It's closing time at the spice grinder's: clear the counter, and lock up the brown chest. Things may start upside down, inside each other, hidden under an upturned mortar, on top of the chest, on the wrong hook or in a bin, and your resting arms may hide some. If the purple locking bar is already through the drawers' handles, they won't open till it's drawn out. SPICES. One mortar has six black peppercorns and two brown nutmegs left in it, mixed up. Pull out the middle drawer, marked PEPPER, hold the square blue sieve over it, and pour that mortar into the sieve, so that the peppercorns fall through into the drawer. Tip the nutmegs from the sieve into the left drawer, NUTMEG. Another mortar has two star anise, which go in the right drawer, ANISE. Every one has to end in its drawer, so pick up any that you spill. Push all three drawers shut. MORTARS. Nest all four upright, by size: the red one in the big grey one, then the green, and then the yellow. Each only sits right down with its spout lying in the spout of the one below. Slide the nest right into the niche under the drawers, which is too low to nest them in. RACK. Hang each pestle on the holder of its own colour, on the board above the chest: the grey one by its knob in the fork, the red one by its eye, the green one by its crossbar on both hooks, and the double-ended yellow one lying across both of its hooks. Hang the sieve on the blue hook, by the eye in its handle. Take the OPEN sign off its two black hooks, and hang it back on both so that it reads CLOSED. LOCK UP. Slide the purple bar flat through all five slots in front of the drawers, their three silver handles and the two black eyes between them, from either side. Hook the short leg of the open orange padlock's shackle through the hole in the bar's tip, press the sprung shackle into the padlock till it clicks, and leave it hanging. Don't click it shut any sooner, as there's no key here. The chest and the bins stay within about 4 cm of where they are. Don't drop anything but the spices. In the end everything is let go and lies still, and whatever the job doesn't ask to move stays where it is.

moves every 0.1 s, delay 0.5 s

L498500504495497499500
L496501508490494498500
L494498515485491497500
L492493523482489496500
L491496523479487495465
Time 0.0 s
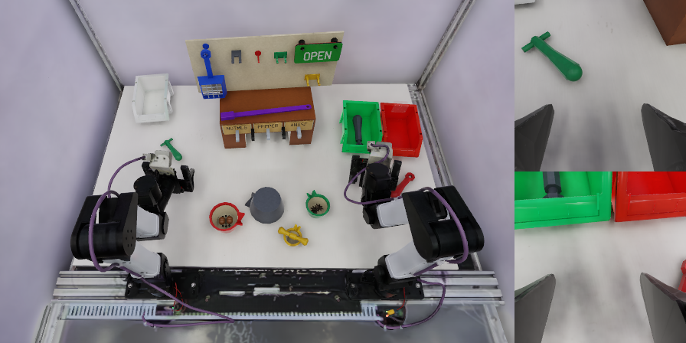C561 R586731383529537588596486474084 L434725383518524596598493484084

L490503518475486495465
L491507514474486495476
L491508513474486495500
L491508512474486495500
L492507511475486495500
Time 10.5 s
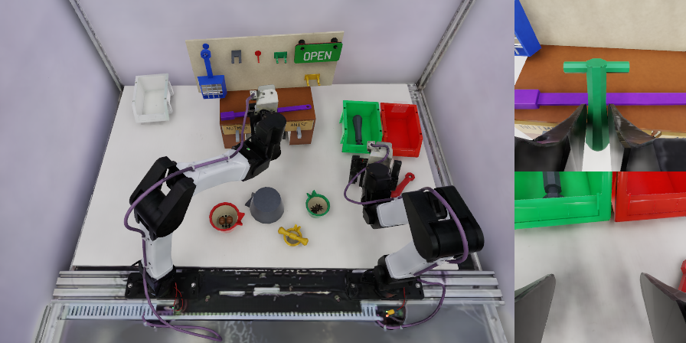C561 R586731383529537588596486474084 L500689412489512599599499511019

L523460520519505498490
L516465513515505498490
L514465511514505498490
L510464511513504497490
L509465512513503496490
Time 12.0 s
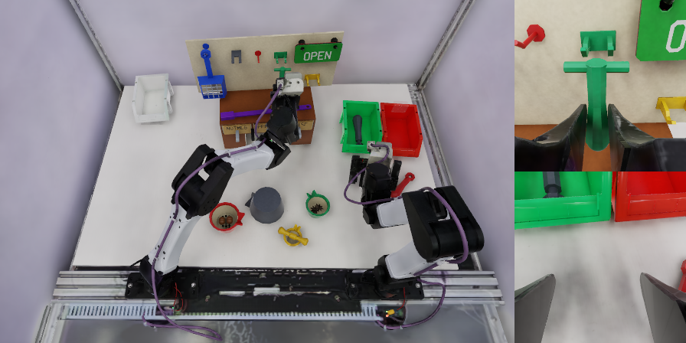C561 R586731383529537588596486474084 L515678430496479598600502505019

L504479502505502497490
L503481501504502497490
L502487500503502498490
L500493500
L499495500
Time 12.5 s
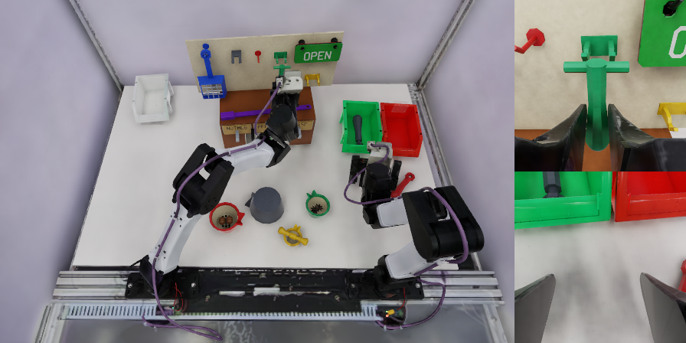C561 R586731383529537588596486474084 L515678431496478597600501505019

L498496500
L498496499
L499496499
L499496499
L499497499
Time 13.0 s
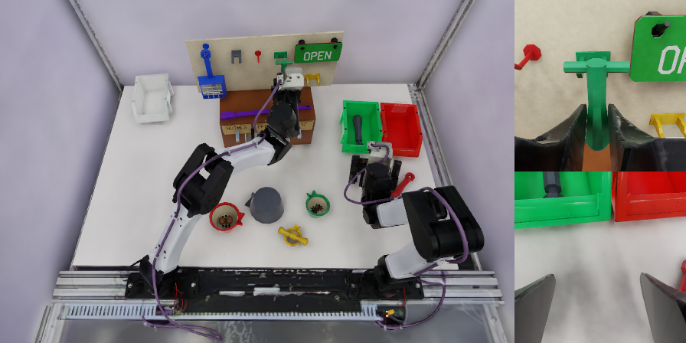C561 R586731383529537588596486474084 L516674432498475597600499502019

L499497499
L499497499
L499498499
L499498499
L499498499
L500498499
L500498499
L499498499
L500498499
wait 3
L499499505
L498499509
L498499513
L499499512
L501504512
L504511512
L505515514497501502490
L505516516497500502490
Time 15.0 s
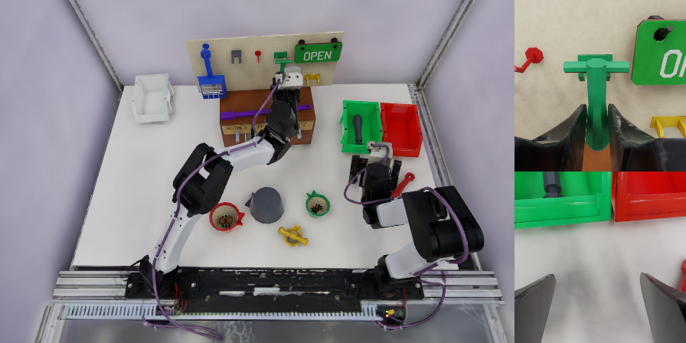C561 R586731383529537588596486474084 L515673433497474596600498503019

L504520517497500503490
L503522516497500503490
L504521514497501503490
L504522513497501504490
L504521513497501504490
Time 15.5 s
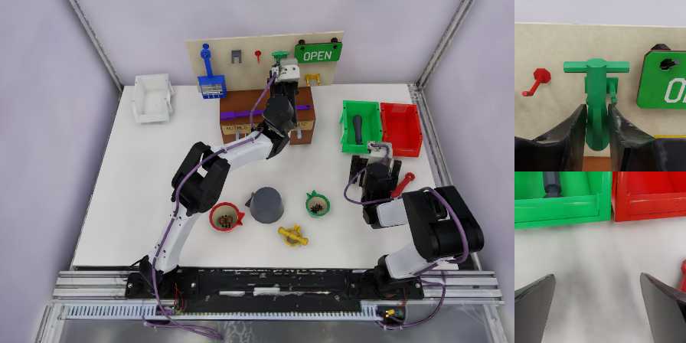C561 R586731383529537588596486474084 L514668435496472596600495503019

L504521513497501504490
L504521513497502504490
L504521513497502504490
L504521513497502504490
L504521513497502504490
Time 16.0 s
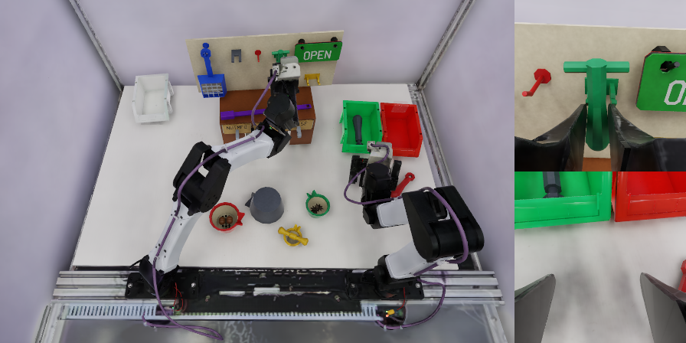C561 R586731383529537588596486474084 L514668436494472596600495505019

L504521513497502504490
L504521513497502504490
L504521513497502504490
L504521513497502504490
L500500500500500500490
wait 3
L500500503
L500501503
L500500503
L500500503
L500500503
L500500503
L500500503
L502502498499503503490
L504504493498504506490
L504510493498504505490
L504515494498503505490
L504519496498502504490
L504521497498501503490
L504519499499501503490
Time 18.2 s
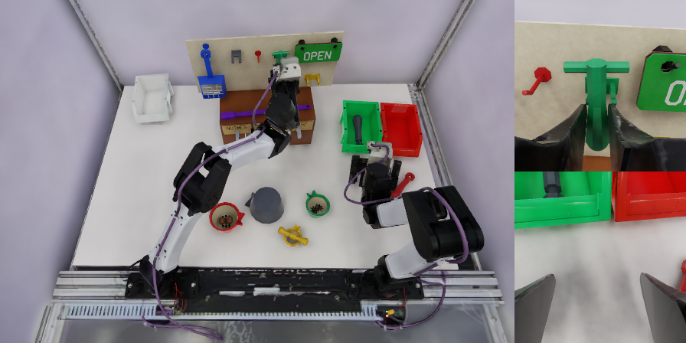C561 R586731383529537588596486474084 L514668435494472596600495505019

L504518500
L505520501499501503490
L505525503498501503490
L505526503497500504490
L505527503497500504490
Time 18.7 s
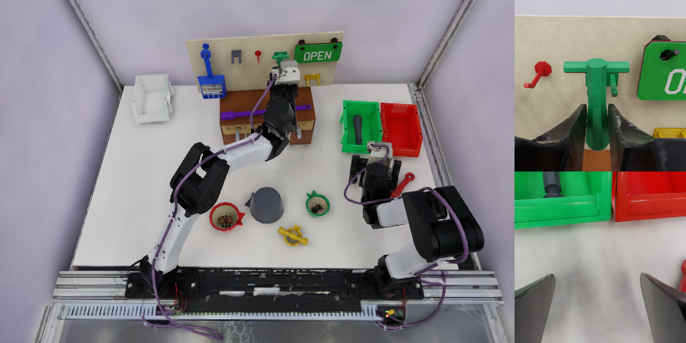C561 R586731383529537588596486474084 L514670433496473596600497503019

L505528503496500505490
L505528504496500505490
L505529504496500505490
L505529504496500505490
L505527503496500505490
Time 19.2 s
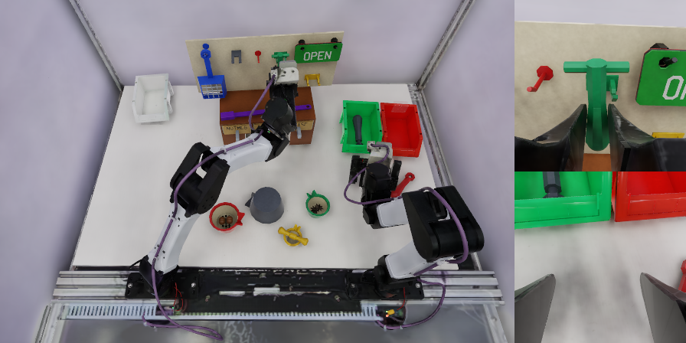C561 R586731383529537588596486474084 L514668433496471596600494502019

L504523502496500504490
L502513501498500503490
L501503500
hold
L501498499
L501498499
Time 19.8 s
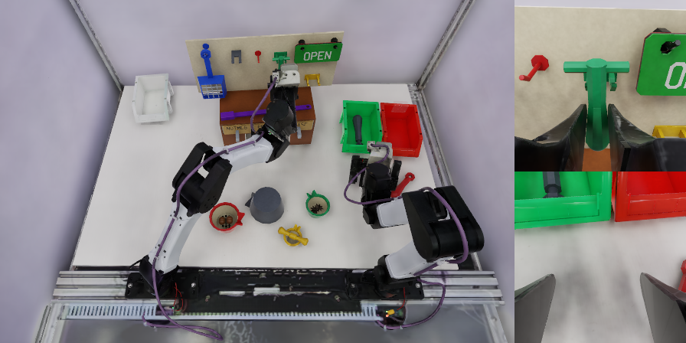C561 R586731383529537588596486474084 L514673434497473596600497503019

L501498499
L501498499
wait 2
L500499504
L500499508
L500499508
L500498510
L499495512
L498492513
L497492514
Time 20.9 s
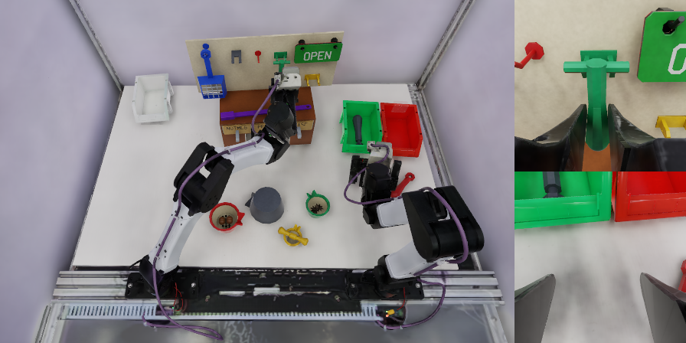C561 R586731383529537588596486474084 L515676434497474596600499503019

L498494515
L499494515
L499496512
L499497508
L499496505
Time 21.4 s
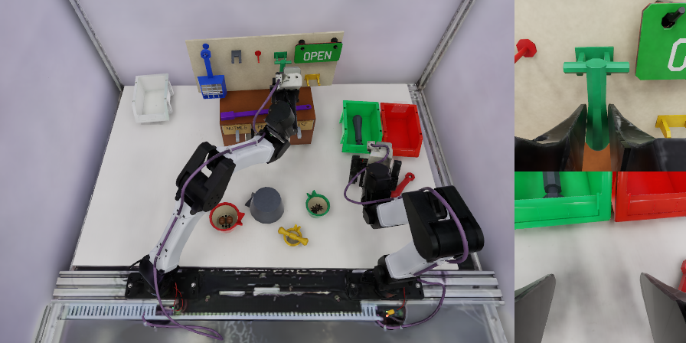C561 R586731383529537588596486474084 L515677436498474597600500502019

L499494505
L499494504
L499494504
L499495504
L499496503
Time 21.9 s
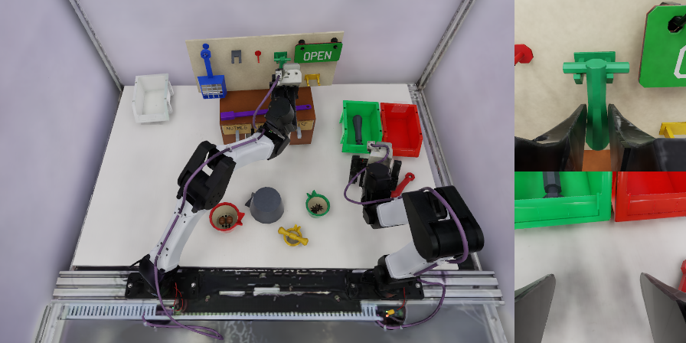C561 R586731383529537588596486474084 L515677439498474597600501503019

L499499502
hold
hold
hold
hold
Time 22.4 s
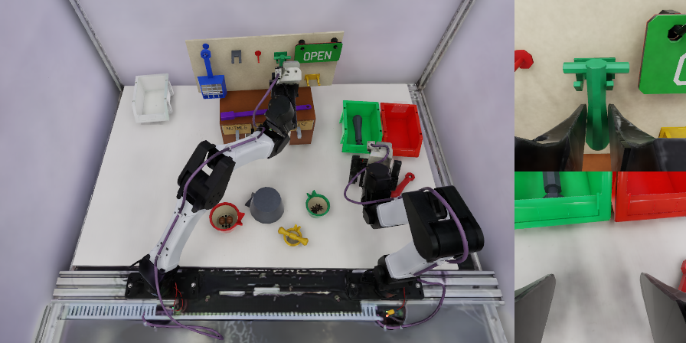C561 R586731383529537588596486474084 L515676439498474596600500502019

hold
hold
L500502499499500500490
L500504499
L499507500
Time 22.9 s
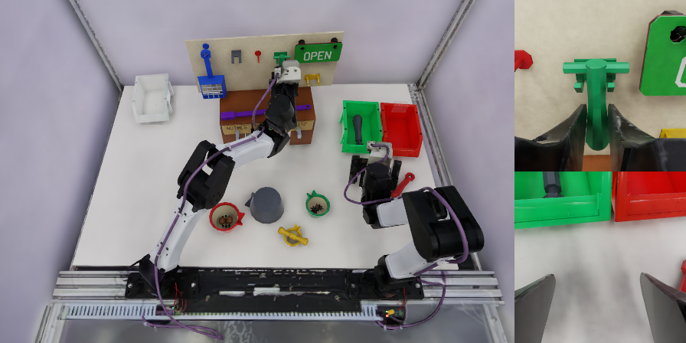C561 R586731383529537588596486474084 L515676440497474596600499502019

L499510499
L499510499
L499510499
L499509499
L499509499
L499508499
L499507499
L499505500
L499502500
hold
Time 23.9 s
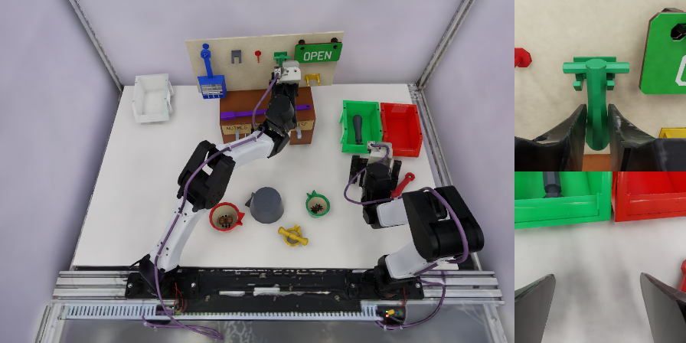C561 R586731383529537588596486474084 L515676440498474597600499502019

hold
R505496501497503504500 L499500500499500500531
R510492502494507507500 L499500500499500500531
R515486503490511512500 L499500500499500500526
R519480504488514515500
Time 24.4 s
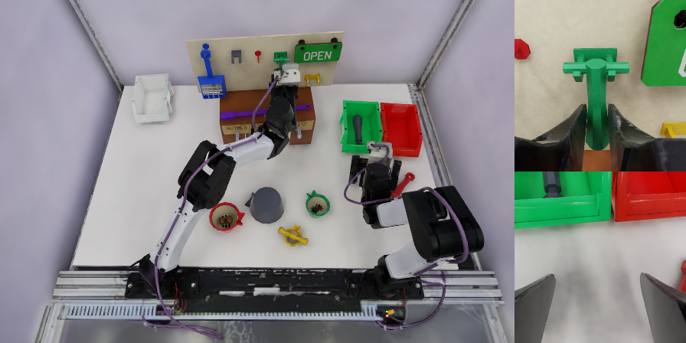C561 R586731383529537588596486474084 L515678440498475597600499502019

R521485497484514518464
R521495487479514519464
R521503479476513520475 L500497494
R519505476476513520500 L501494488
R518503474476512520500 L501493483
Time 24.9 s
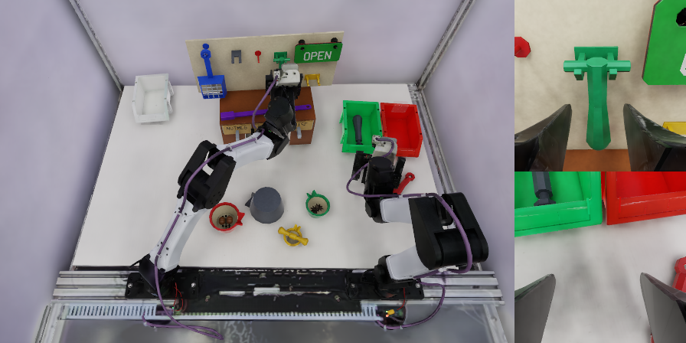C561 R589728385533542585594489469084 L515679440498475597600499502049

R516504473476512520500 L501484479
R515507472475511521500 L500475476504499497500
R513511470474511521500 L502470473505499496500
R510512470474510520500 L501471470503500497500
R508511471475510519500 L498475469500500498500
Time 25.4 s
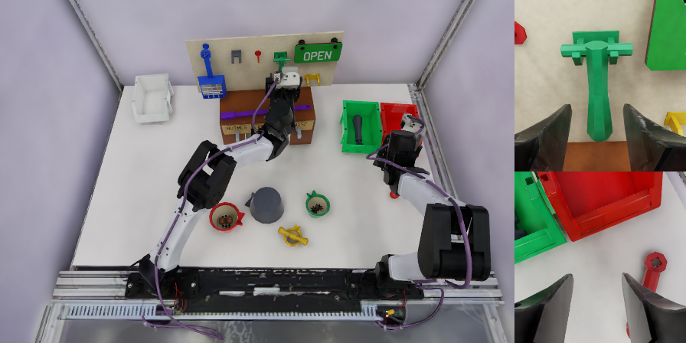C561 R598721385537561570589499454049 L515682439498477597600500502049

R503510475478508517500 L488478467496501499500
R501510478480507515500 L481479467493501499500
R498509481482506513500 L473484467490502500500
R498507485484506511500 L469488469488502499500
R497504487488505508500 L476492477491502499500
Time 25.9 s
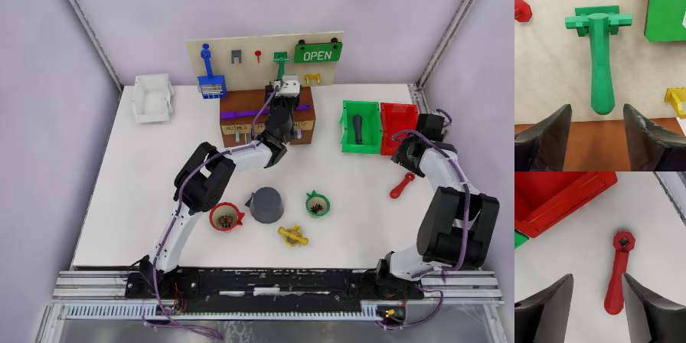C561 R608720379530584545579504439049 L514685433499481598600503502049

R497503489489504507500 L476498480490503500500
R497503490489504507500 L471503482489503501500
R499503493490504506500 L471506484488503502500
R499508493493504505500 L468500482489504501500
R498511492495503504500 L468496481489504499500
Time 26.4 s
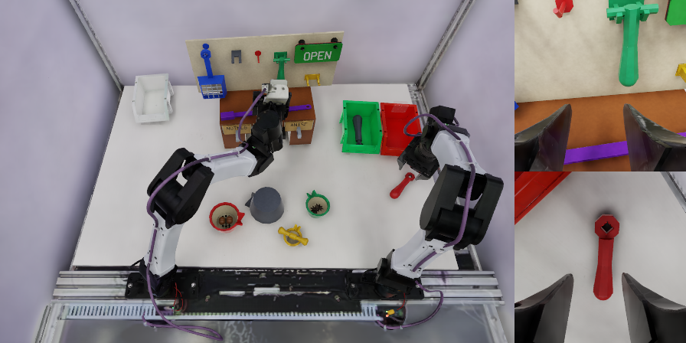C561 R610723376521595525574502433049 L505682421501492600600506499049

R498512492496502503500 L469501480489505500500
R498511492496502502500 L467502480488504500500
R498510492496502502500 L467504479487505501500
R498508492496502502500 L466507478486505501500
R497508492496502502500 L465507477486505501500
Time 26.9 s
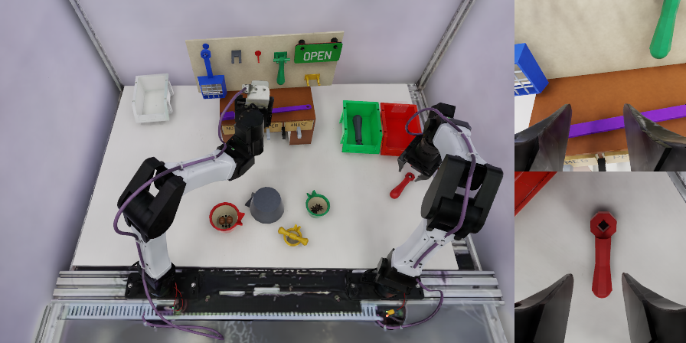C561 R611725375517597517573499431049 L494684415503505600600507497049

R498508491496502502500 L464507476486506501500
R498507491496502502500 L464509475485506501500
R498506492497502502500 L477508480488505501500
R498504493497502502500 L478508479488506501500
R498503495 L477510478487507501500
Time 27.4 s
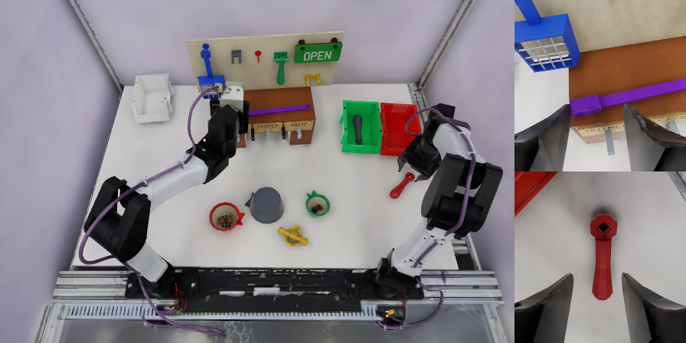C561 R611726376516597517572500431049 L479685408506519598599507492049

R498501496 L467510475486506502500
R498500497 L474505481490504502500
R499499498 L477504478490506502500
R499499499 L477507477488508502500
L468508474486508503500
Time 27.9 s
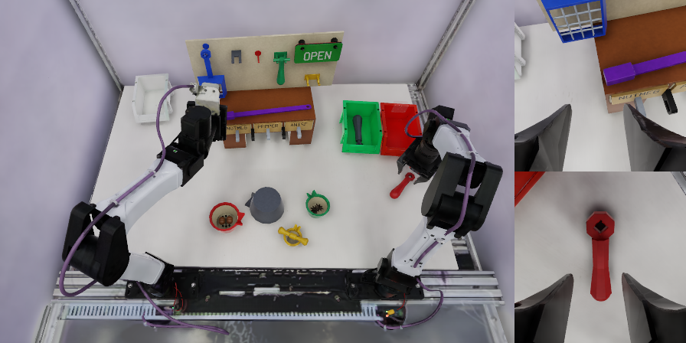C561 R611728375516598514571499430049 L464686400511535593599505487049

L464505472486508503500
L469503471486509502500
L481499478490509502500
L485494481492509501500
L488489485495510501500
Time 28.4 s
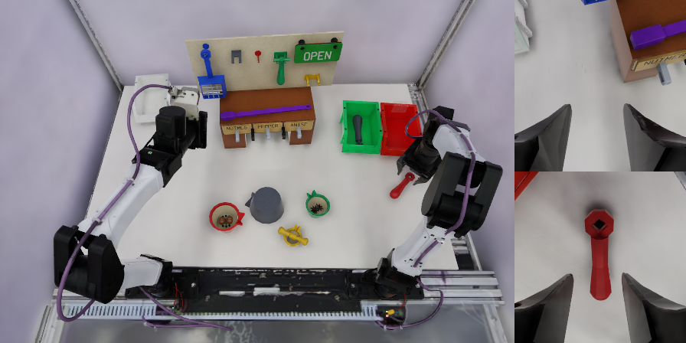C561 R610728374515598513571499429049 L451689393512548587599503484049

L489486489497508501500
L490485491498507501500
L493485493499507501500
L492486494499506502500
L494486496501505502500
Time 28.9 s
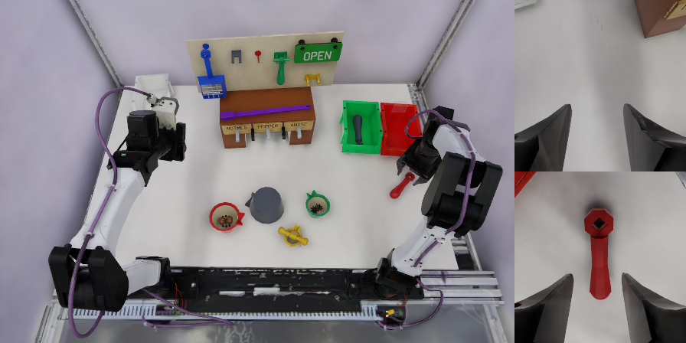C561 R610728374515598513571499429049 L438694383515564575598500480049

L496485497501506502500
L496485498502505501500
L495484499502505501500
L494484499502504501500
L495485499502505501500
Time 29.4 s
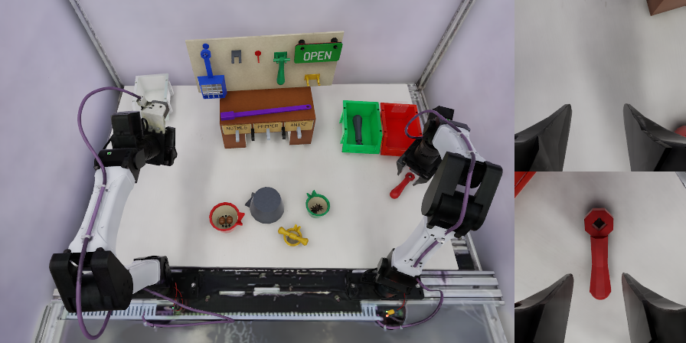C561 R610728374515598513571499429049 L433694379518569570597498477049

L497485501503504501500
L500485503503504502500
L502485504504504502500
L502484505504504501500
L502485506504503501500
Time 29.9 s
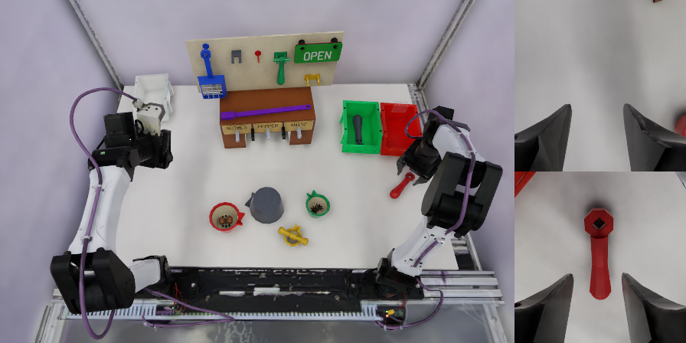C561 R610728374515598513571499429049 L430694376519572567597497476049

L502485506505503501500
L501487506504503501500
L502493504502502501500
L501496502
hold
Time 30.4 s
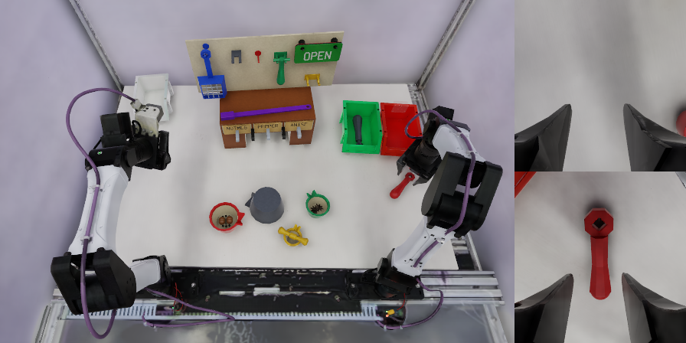C561 R610728374515598513571499429049 L429694375520573566597497474049

hold
L501502500
L501502500
L500502500
L499502500
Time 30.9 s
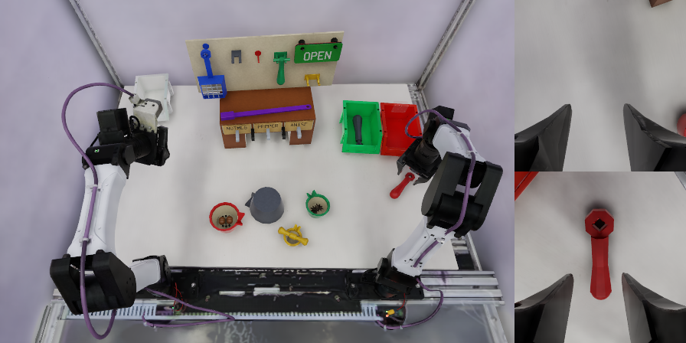C561 R610728374515598513571499429049 L429690377520570568596499472049

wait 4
R501508499
R502514499
R501516498
R501520497
R501521496
R500522495
R500518495
R500517495
R500517495
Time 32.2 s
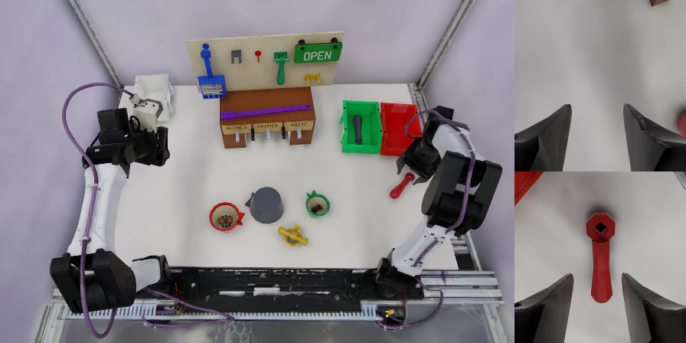C561 R611729375515598514571499429049 L429691377520571568596499472049

R500518495
R500520494
R500517494
R500514494
R500511494
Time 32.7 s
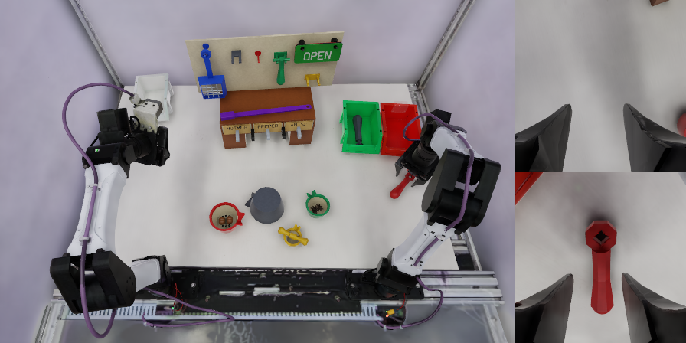C561 R611732375515598514571499429049 L429691377520571568596499472049

R500510494
R500508494
R500505497
hold
hold
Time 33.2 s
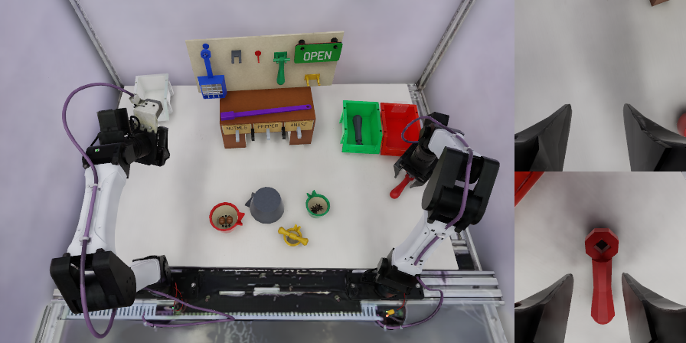C561 R611735375515598514570499429049 L429691377520571568596499472049

hold
hold
hold
R499500499499499500460
R499500499499499500460
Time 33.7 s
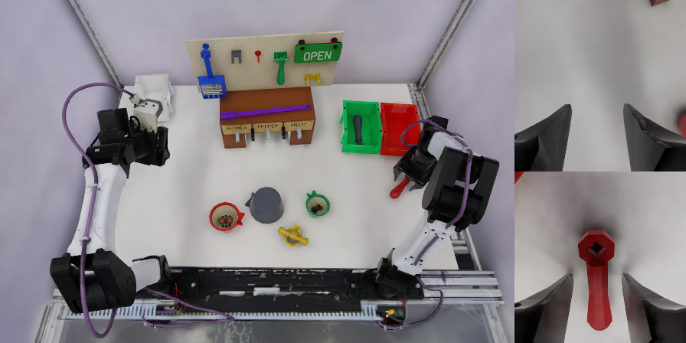C561 R611738374515598513570499429049 L429691377520571568596499472049

R499500499499499500471
R499500499499500500490
R499500499499500500490
R500500499499500500490
R500494499
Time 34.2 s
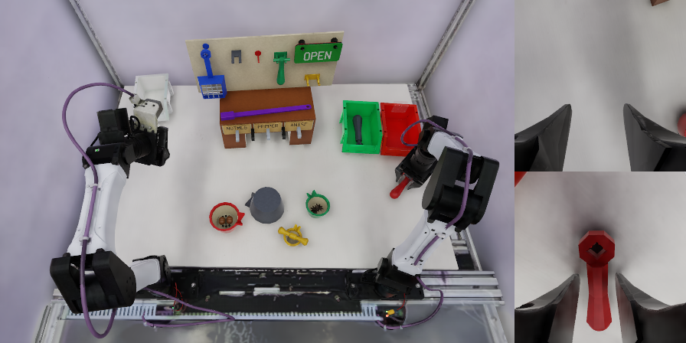C561 R611738374515598513571499429027 L429691377520571568596499472049

R500487499
R500478499
R501469501
R497459510508498497490
R493450518514496494490
R481441524521493491490
R469435528525490489490
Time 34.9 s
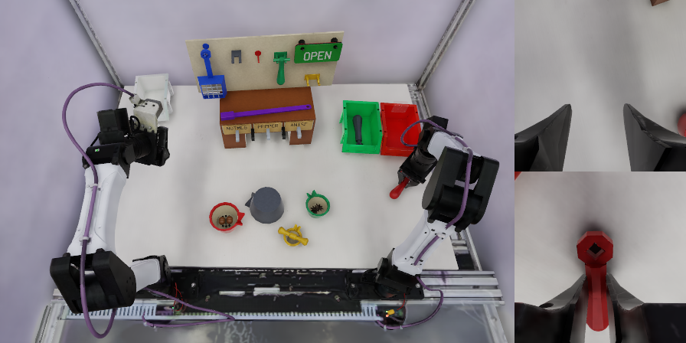C561 R611738373514598512571498429017 L429691377520571568596499472049

R457437528527490488490
R452444526527491488490
R456454524525495490490
R461459524523497491490
R466462524522499493490
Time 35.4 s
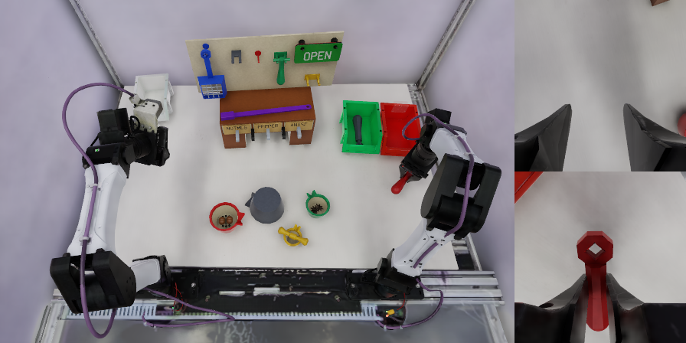C561 R608727375517597520574501433017 L429691377520571568596499472049

R477469520519501495490
R475468520519501495490
R472467520520501495490
R465463521522500495490
R473466519520501497490
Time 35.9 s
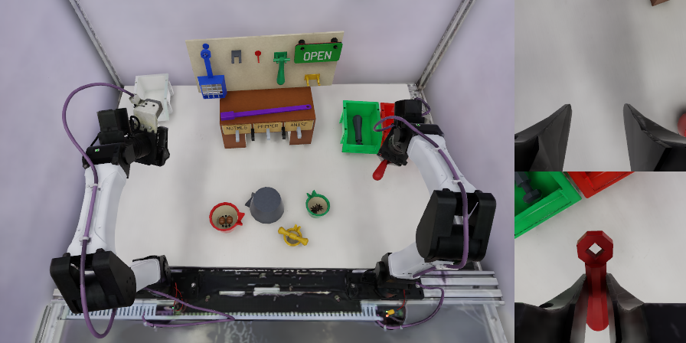C561 R589712381521587545585506448017 L429691377520571568596499472049

R474465519521502498490
R473464520522502498490
R464462521523500497490
R470465518521500498490
R471464519522501499490
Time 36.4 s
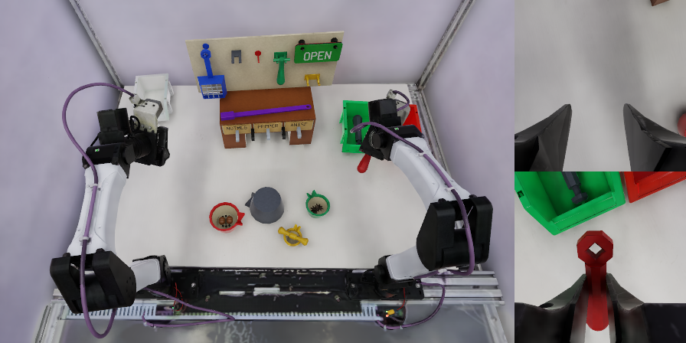C561 R576706386523579557589507455017 L429691377520571568596499472049

R470462521522501499490
R463461523524500499490
R468465520521500500490
R469466523521501500490
R467465524521500500490
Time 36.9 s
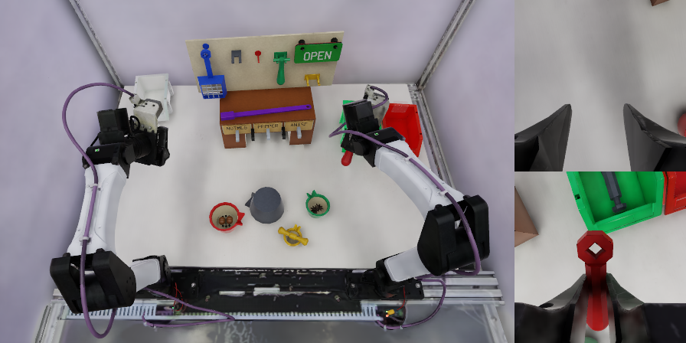C561 R564701389523569569592507462017 L429691377520571568596499472049

R460462526523499499490
R466462523521499500490
R466457525523499501490
R465452527524499501490
R457449529526497501490
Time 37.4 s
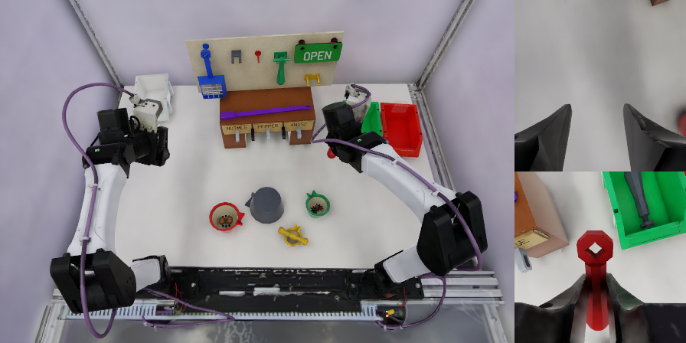C561 R553697393522557579594509468018 L429691377520571568596499472049

R463453524523498502490
R463453524523498502490
R463451525524498502490
R456448527526496502490
R465452521523497503490
